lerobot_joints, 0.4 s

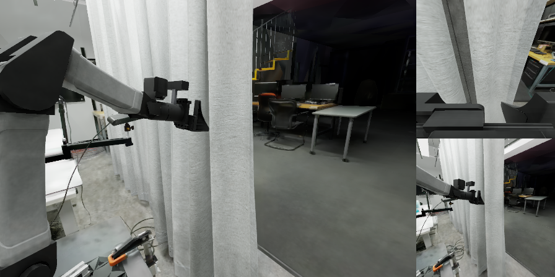R joints 31 102 76 13 30 7, 496 200 270, 98 0 -20, 0 -100 0, 74. Camera 102 -332 408, 61 75 -26, 77 -64 -3
{"j1.pos": 30.6, "j2.pos": 101.9, "j3.pos": 76.0, "j4.pos": 12.6, "j5.pos": 29.7, "j6.pos": 6.8, "grip.pos": 99}

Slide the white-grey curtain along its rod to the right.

{"j1.pos": 30.8, "j2.pos": 105.6, "j3.pos": 78.1, "j4.pos": 15.2, "j5.pos": 30.3, "j6.pos": 5.5, "grip.pos": 99}
